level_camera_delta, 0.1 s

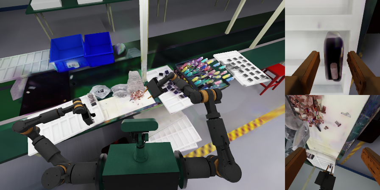R 37 859 678, -60 80 0, 46 34 -82, 59. L -427 950 477, -1 100 1, 49 1 -87, 29. Camera 1001, 0 79 62, 100 0 0

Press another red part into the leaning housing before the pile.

R509499502499502491499 L500498500499500500499
